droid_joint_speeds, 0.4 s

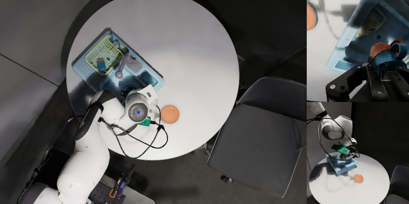R joints -12 16 11 -126 28 155 -40, 620 14 173, 27 24 -93, -28 94 17, 9. Camera 476 -154 1480, 11 6 -99, 46 -89 0

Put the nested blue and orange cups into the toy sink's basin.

[0.06, 0.02, 0.02, 0.01, -0.02, 0.03, 0.06, 1.00]
